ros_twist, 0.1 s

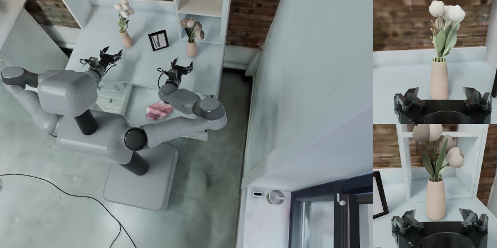R 578 -283 474, 94 -10 -34, -11 -99 0, 87. L 591 156 481, 94 -11 -31, -12 -99 0, 87. Camera -256 -545 1764, 32 13 -94, 19 -98 -7

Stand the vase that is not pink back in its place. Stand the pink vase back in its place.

right_twist: {linear: {x: -0.002, y: -0.006, z: 0.001}, angular: {x: 0.00, y: 0.00, z: 0.00}}
right_gripper: {position: 0.087}
left_twist: {linear: {x: 0.001, y: 0.003, z: -0.001}, angular: {x: 0.00, y: 0.00, z: 0.00}}
left_gripper: {position: 0.088}
